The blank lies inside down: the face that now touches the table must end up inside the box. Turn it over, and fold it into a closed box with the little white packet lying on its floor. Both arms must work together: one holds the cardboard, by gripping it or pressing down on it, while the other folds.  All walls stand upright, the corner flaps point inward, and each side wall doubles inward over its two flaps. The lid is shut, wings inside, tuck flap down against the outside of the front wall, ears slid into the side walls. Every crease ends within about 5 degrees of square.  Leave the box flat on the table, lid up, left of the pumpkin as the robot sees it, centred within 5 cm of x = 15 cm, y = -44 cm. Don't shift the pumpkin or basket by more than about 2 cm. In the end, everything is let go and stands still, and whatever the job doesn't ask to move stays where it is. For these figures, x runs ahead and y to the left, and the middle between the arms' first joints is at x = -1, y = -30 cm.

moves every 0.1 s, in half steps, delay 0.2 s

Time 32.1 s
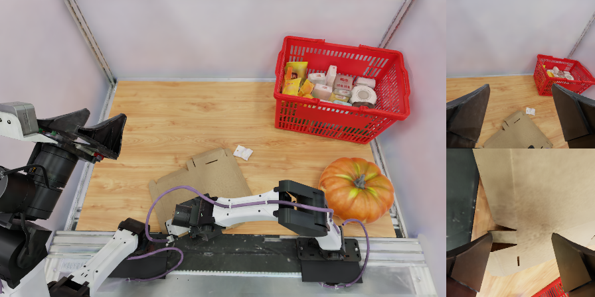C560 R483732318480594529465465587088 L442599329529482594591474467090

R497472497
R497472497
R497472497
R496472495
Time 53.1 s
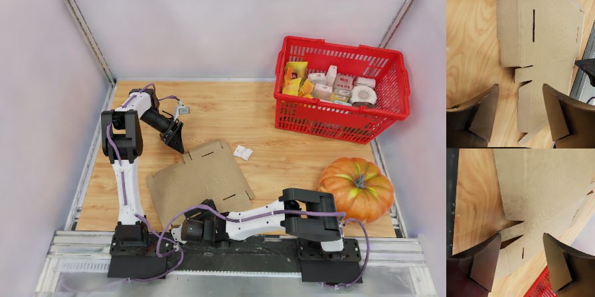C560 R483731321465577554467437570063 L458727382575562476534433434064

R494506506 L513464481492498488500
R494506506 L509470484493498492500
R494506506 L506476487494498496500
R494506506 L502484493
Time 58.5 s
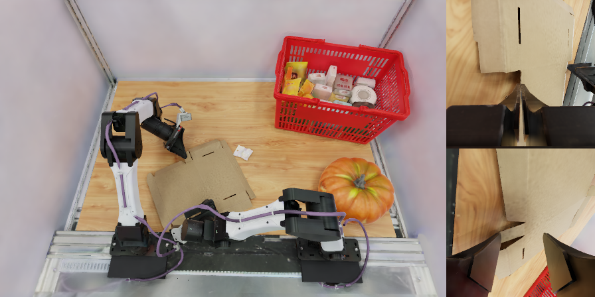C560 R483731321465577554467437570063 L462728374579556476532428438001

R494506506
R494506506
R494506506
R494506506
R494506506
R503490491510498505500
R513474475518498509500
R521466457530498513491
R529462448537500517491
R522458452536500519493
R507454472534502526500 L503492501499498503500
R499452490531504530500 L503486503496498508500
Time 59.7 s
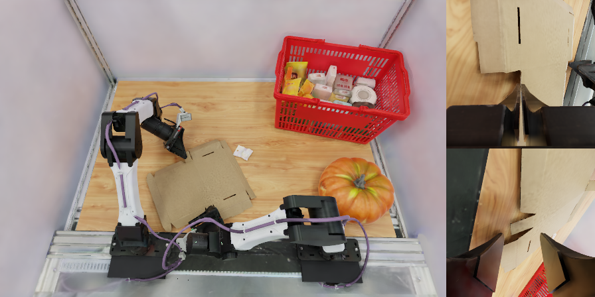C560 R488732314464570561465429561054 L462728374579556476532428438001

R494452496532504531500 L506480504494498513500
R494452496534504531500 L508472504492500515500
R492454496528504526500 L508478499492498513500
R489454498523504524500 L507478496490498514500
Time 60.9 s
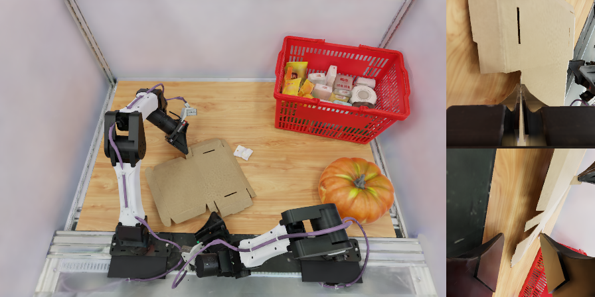C560 R488729312456553572476415548054 L464723376571564472540430441001

R499484503 L501490496497498505500
R498492501 L501494496497498503500
L503494495
L503494497
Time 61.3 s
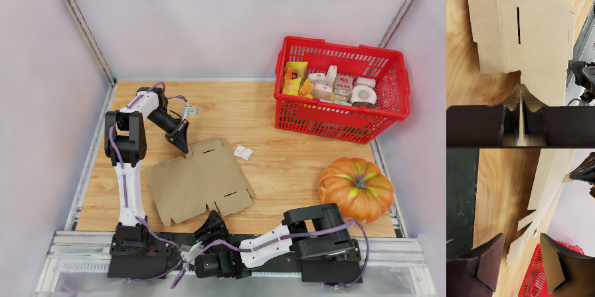C560 R488726313456550575479413545054 L464722376570565471541430442001

L503494497
L501494497
L500494500
L500496500
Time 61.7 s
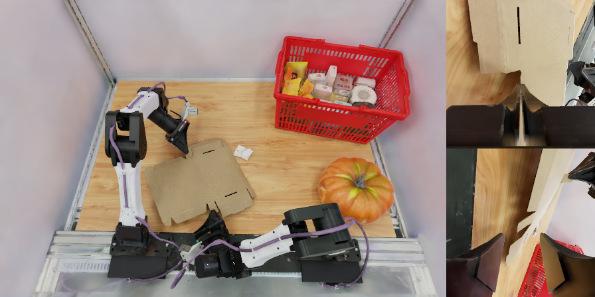C560 R488726313456550575479413545054 L464722376570565471542429443001

hold
hold
hold
hold
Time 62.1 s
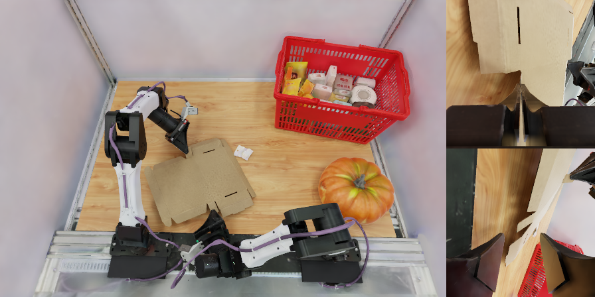C560 R488726313456550575478413545054 L464721376570565471542430443001

hold
hold
R497502509492498522500
R496502520489498542500
R498504520490498539500
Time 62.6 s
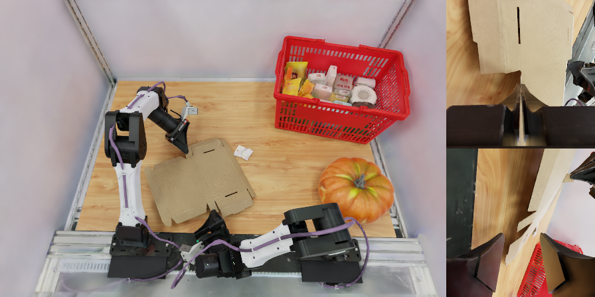C560 R488726313456550574478413545054 L464721376570565471542430443001

R495498516493498530500
R478492522494500521500
R477492531496500514500
R483496544498500507500
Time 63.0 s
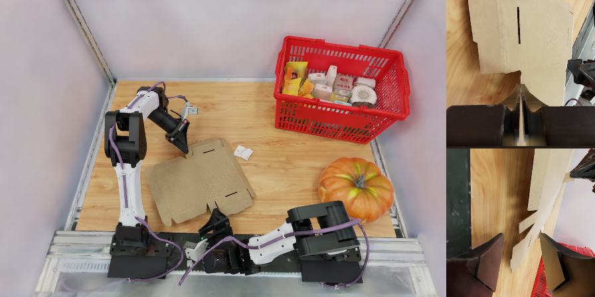C560 R488726314448546572490413548054 L464721376570565471542430443001

R482496548
R486490534499498503490
R488486521499498503490
R491484511499498503480
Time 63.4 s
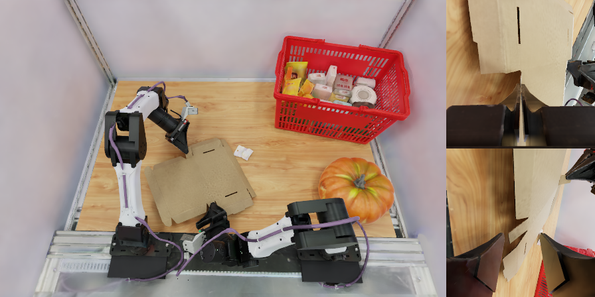C560 R486725320448545572492413548052 L464721376570565471542430443001

R491480510499498504487
R491480511497498505477
R492484513499500504485
R495494510499500504479
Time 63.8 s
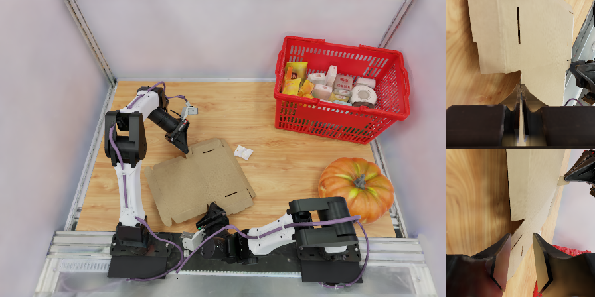C560 R486724320447545572491413548030 L464721376570566471542430443001

R496500506499500503489
R495502504499500503493
R495502504
R495502504499500504493
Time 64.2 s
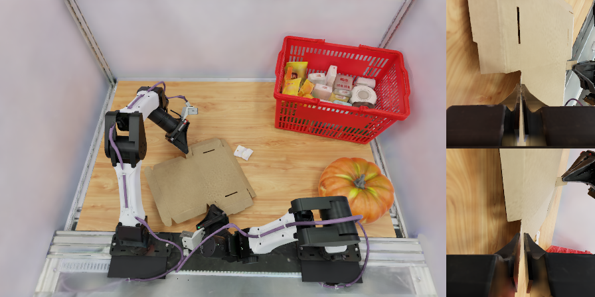C560 R486723321447545572491413548007 L464721376570566471542430443001

R496502506499502504493
R496502506
R496502506
R495502504
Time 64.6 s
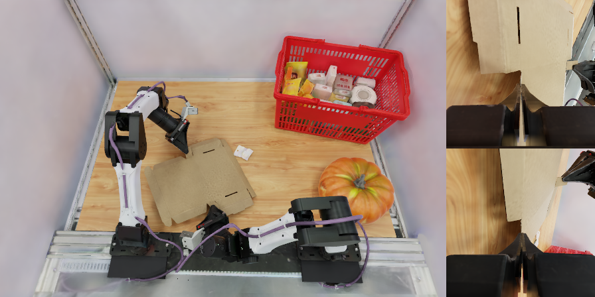C560 R486723321447545572491413548001 L464721376570566471542430443001

R495502504
R497502503
R497502503
hold
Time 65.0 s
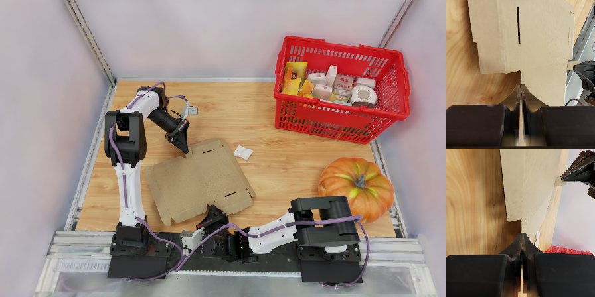C560 R485723321447545572492413548001 L464722376570566471543430442001

L501498496
L501498496
L501498496
L501496496
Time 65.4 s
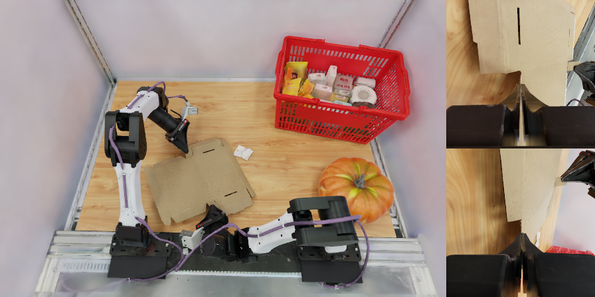C560 R485724321447545572492413549001 L464722376570566472543430442001

L501496496
L501496496
L501496496
L501496496
L501496496
L501496496
L501496496498498501514
L501496496498498501510
L501498496498500501508
R503502497 L500498506
R504504494 L502500512
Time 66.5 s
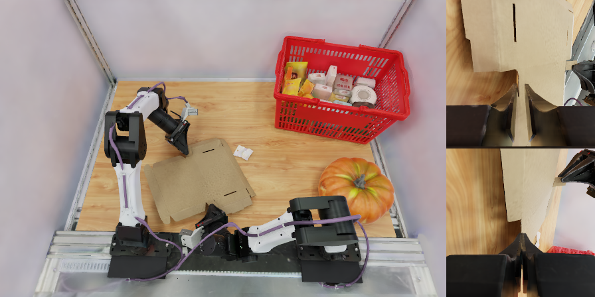C560 R485723322446544572495413549001 L464721374569565470543429444011

R504504494 L502502512
R505504496 L480482522
R506504498 L459462529
R506504498 L457462529
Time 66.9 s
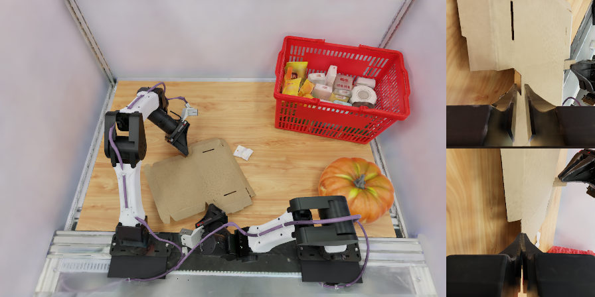C560 R485723322446544572495413549001 L464721374569565470543429444011

R504502499 L473482515506500492500
L496508499503502484500
R499502498504500488500 L516520497504504475490
R497500499508500480500 L526520502511502469490
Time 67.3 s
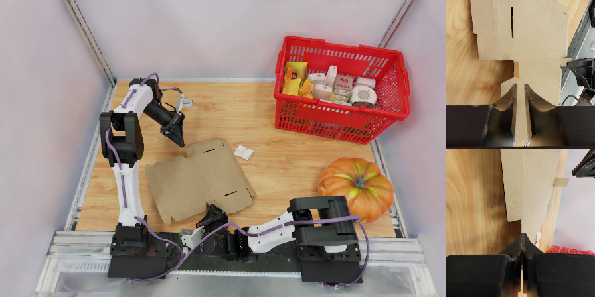C560 R485724322447545572493413549001 L461714379571565474542431441011

R495500497513500475500 L522518508511502475495
R499502498515498470500 L512518511511502484500
R506502498514498474500 L506536511511502490500
R508500499513500481500 L503558508509502495500
